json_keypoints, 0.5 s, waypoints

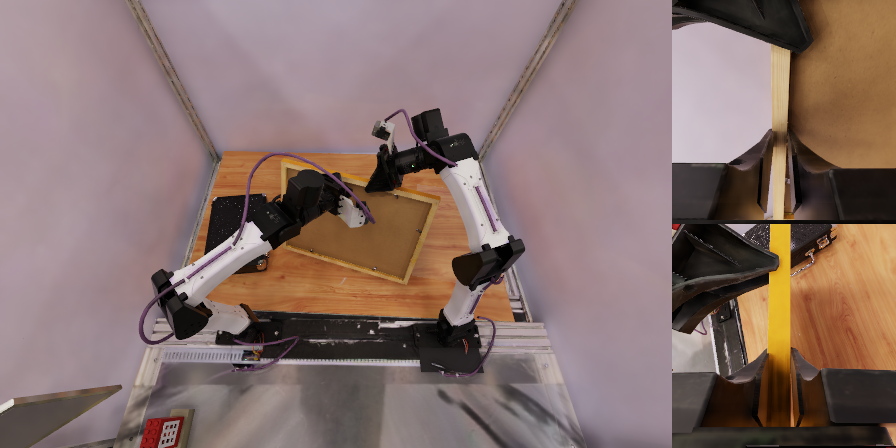R 319 -57 345, 7 88 -46, 90 -26 -35, 20. L 330 28 356, 72 -60 -34, -35 11 -93, 14. Camera -167 14 959, 51 2 -86, 1 -100 -2
{"right": {"points": [310.5, -162.9, 400.4, 301.4, -51.6, 352.1, 337.3, -62.0, 337.9]}, "left": {"points": [243.2, 100.2, 397.1, 323.6, 29.8, 339.8, 335.6, 25.9, 371.9]}}

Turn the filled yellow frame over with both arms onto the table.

{"right": {"points": [317.6, -151.9, 419.2, 327.1, -47.5, 360.0, 346.4, -52.6, 357.6]}, "left": {"points": [242.7, 105.3, 380.0, 337.9, 35.5, 356.2, 340.1, 34.7, 376.0]}}
